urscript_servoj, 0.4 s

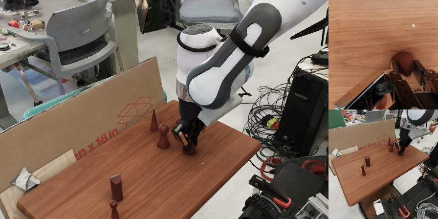R joints -35 36 23 -120 -28 151 8, 563 -98 26, 0 1 -100, -2 100 1, 28. Camera 74 507 703, 57 -58 -58, -72 -70 0
servoj([-0.6070, 0.6281, 0.3963, -2.0893, -0.4911, 2.6394, 0.1401])
rq_move(173)

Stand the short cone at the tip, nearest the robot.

servoj([-0.6063, 0.6252, 0.3955, -2.0898, -0.4987, 2.6391, 0.1554])
rq_move(255)
